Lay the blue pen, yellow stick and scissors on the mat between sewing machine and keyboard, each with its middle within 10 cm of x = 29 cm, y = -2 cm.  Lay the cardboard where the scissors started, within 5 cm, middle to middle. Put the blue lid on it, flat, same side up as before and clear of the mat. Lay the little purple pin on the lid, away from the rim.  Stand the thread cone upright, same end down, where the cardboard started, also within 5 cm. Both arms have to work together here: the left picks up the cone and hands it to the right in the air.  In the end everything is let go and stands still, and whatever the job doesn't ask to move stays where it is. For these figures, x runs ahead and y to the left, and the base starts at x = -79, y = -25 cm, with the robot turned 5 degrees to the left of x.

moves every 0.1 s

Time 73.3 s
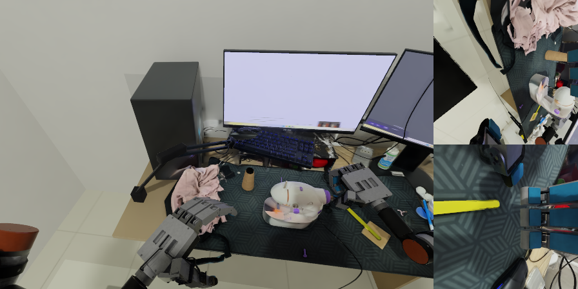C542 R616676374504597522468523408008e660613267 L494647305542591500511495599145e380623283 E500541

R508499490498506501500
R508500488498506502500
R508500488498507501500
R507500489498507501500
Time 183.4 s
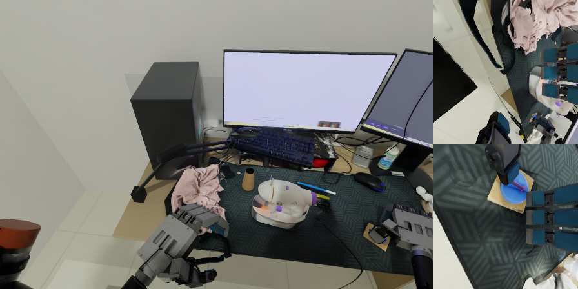C542 R641680334505600503413505452028e662621236 L494647305542591500511495599079e381622284 E500541

hold
hold
hold
hold
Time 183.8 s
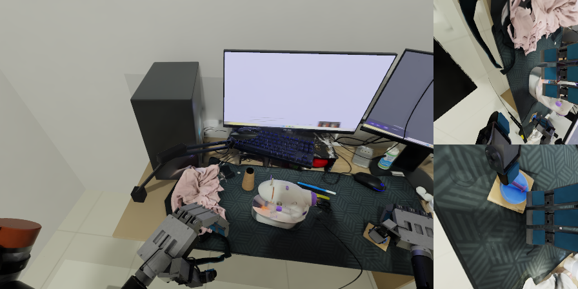C542 R641680334505600503413505452028e662621236 L494647305542591500511495599080e381622285 E500541

R500496500 L500500500500500500487
R500494500 L500500500500500500487
R501494500
R501494500 Le505494507
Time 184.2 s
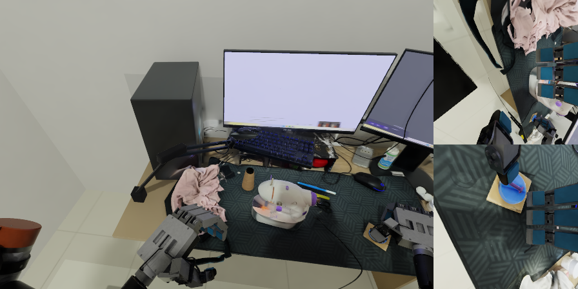C542 R641678334505600502413505451028e662620235 L494647305542591500511495599066e381622285 E500541

R500495500 Le505493509
R500496500500500500540 L500499500500500500487
R501496500500500500540 L499500500500500500487
R501496500500500500519
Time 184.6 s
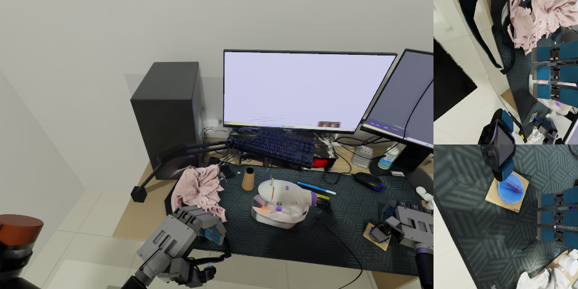C542 R642676334505600502413505451067e663619235 L494647305542591500511495599051e382620287 E500541

R501496500500500500506
R501496500 Le506494508
R500497500 Le506493508
R500498500
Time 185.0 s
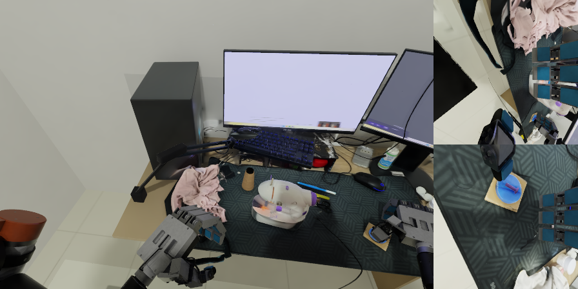C542 R642675334505600502413505451070e664619235 L494647305542591500511495599052e383619288 E500541

R501497500
R501497500
R500498500
R500498500 Le506494506
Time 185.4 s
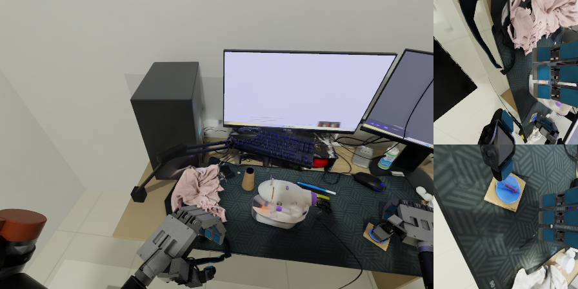C542 R642674334505600502413505451070e664619235 L494647305542591500511495599052e383618289 E500541

R501497500 Le506494507
R501497500
R501498500
R500498500
